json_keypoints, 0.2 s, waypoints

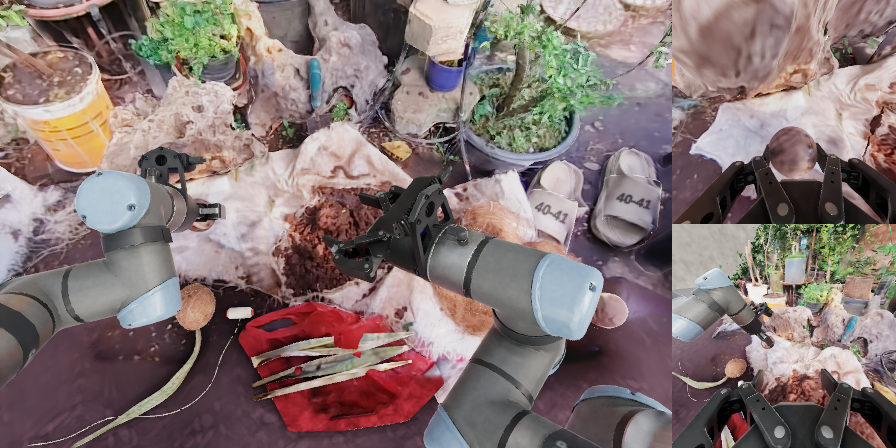R 426 -27 274, 57 67 -47, 76 -65 0, 88. L 535 256 101, 42 0 -91, 0 -100 0, 68. Camera 169 4 761, 45 -4 -89, -5 -100 2
{"right": {"points": [358.0, -108.3, 330.0, 385.4, 7.3, 273.6, 467.5, -62.2, 273.6]}, "left": {"points": [485.0, 255.5, 210.3, 535.7, 211.7, 101.5, 535.3, 299.5, 101.3]}}

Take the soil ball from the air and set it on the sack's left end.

{"right": {"points": [358.6, -108.9, 329.9, 385.1, 7.0, 273.6, 467.7, -62.0, 273.5]}, "left": {"points": [486.8, 255.7, 184.2, 537.6, 231.7, 75.5, 537.4, 279.2, 75.3]}}
